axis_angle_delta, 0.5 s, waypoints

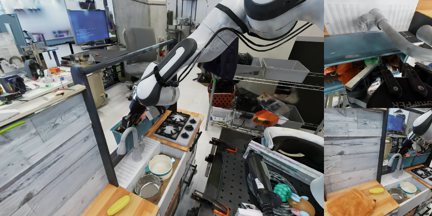R 746 -10 165, 38 30 -88, -10 95 28, 31. Camera 306 434 644, 41 -75 -52, -88 -48 0

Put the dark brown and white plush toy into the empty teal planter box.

position: 1.6 -0.1 -0.3; rotation: -0.13 -0.94 -0.32 1.6; gripper: 0.0
